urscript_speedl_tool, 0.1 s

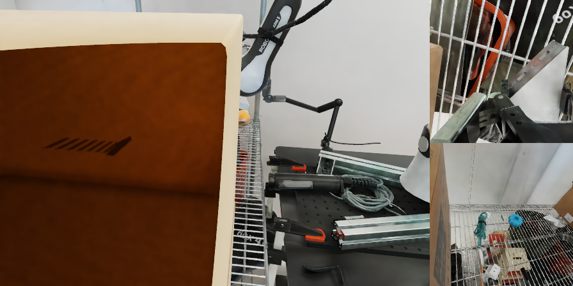R -4 418 843, 5 98 19, 16 18 -97, 54. Camera 482, 0 45 89, 100 0 0

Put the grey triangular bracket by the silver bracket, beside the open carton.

speedl(in_tool([0.011, -0.009, 0.055, 0.05, -0.01, -0.07]), a=5)
rq_move(214)
